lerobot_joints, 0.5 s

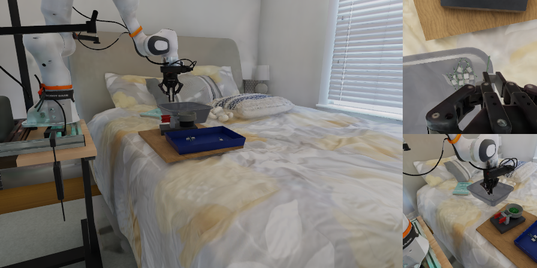R joints -25 17 29 -133 -16 148 -67, 521 53 167, 2 0 -100, -99 11 -2, 16. Camera 164 -1309 344, 35 90 -25, 93 -36 0
{"j1.pos": -24.7, "j2.pos": 16.9, "j3.pos": 29.3, "j4.pos": -133.1, "j5.pos": -16.0, "j6.pos": 147.8, "j7.pos": -67.4, "grip.pos": 18}

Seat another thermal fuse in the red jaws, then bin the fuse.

{"j1.pos": -15.9, "j2.pos": 29.9, "j3.pos": 26.3, "j4.pos": -115.8, "j5.pos": -20.8, "j6.pos": 141.3, "j7.pos": -61.5, "grip.pos": 32}
